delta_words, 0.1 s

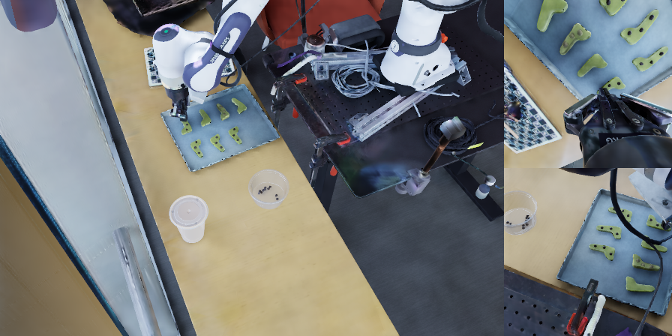R -218 1216 1060, 2 100 -1, -22 0 -98, 5. Camera 1241, 0 82 58, 100 0 0

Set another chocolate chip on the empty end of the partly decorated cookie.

R left 5 up 11 away 1 tipaway 1 ccw 1 tipleft 1 close 5
